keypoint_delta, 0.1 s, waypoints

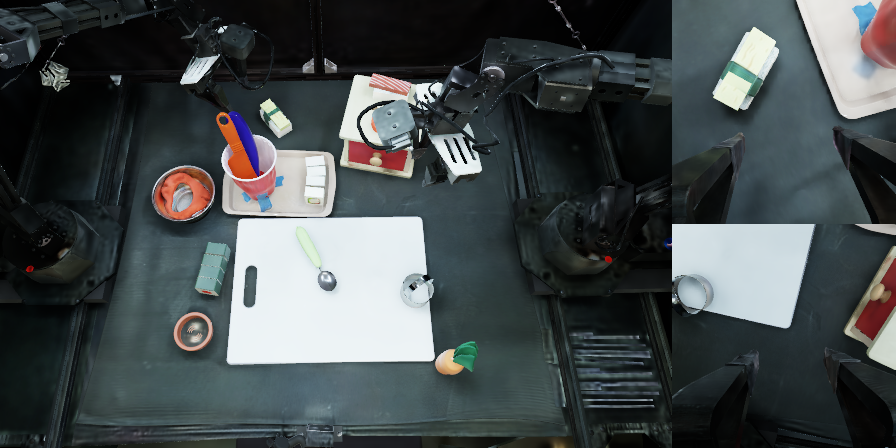R 133 623 369, -24 97 -6, -26 0 97, 43. L -198 742 602, 41 89 -22, -34 -7 -94, 60. Camera 843, 0 91 40, 100 0 0

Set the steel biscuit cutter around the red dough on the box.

R505509448507501501497501488 L522494512485499491511495479
